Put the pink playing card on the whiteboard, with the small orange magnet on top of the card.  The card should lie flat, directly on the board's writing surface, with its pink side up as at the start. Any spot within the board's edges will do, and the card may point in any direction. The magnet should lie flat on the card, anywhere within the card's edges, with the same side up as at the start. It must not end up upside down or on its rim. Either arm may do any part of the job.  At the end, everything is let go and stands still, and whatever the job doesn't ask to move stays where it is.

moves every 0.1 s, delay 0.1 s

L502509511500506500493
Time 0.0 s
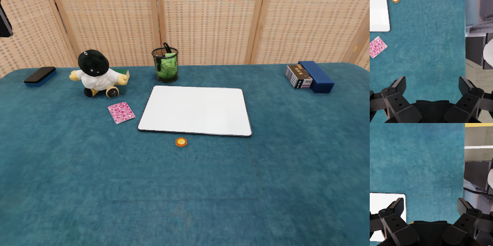C541 R564517304500600502495502400085e557433184 L439523306498600496491496401085e431433193

L505517522500512500493
L507526532500516499495
L509534539499517500500
L508536541498516500500
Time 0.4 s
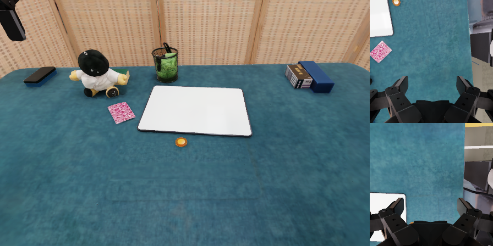C541 R564517304500600502495502400085e557433184 L441527312499600499479498402078e431431199

L508537544498515500500
L507537545498515500500
L506536545498515500500
L506536545499516501500
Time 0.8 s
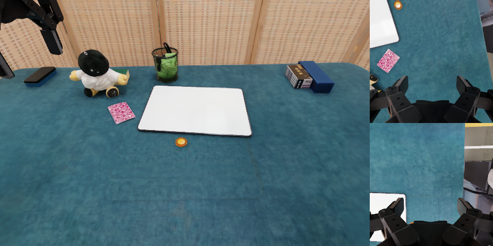C541 R564517304500600502495502400085e557433184 L444536323499600499466499406078e432427214

L506536546499516501500
L507537546499516501500
L507538545499516501500
L507539545499516501500
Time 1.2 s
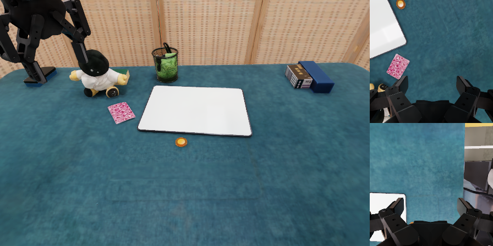C541 R564517304500600502495502400085e557433184 L446545334499600499452499412078e434426231

L506539545499515501500
L506541544499515501500
L506542544499515500500
L506543543499515500500
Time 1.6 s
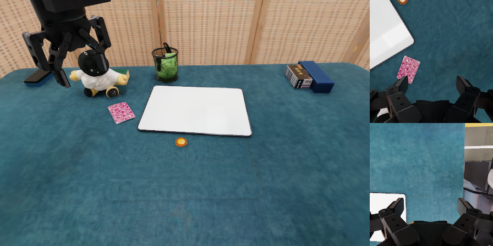C541 R564517304500600502495502400085e557433184 L448554345499600499440499420078e436428246

L506545541500515500500
L507546539500515500500
L508547538500515500500
L508549533500515499500
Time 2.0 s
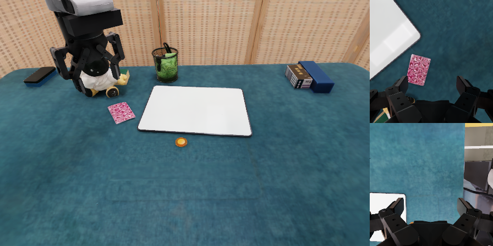C541 R564517304500600502495502400085e557433184 L449565355499600500429499429078e438433260

L507548529500514499500
L506545524500513499500
L504540520500511499500
L503529515500508499500
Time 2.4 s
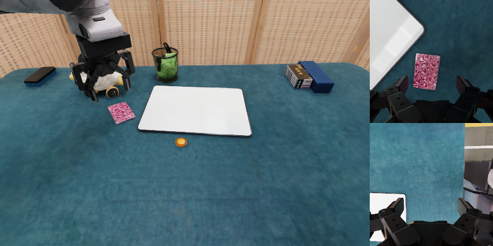C541 R564517304500600502495502400085e557433184 L451575360499600500421499438078e440438270

L501524511500506499500
L501520509500505499500
L500519507500505499500
L500518506500504499500
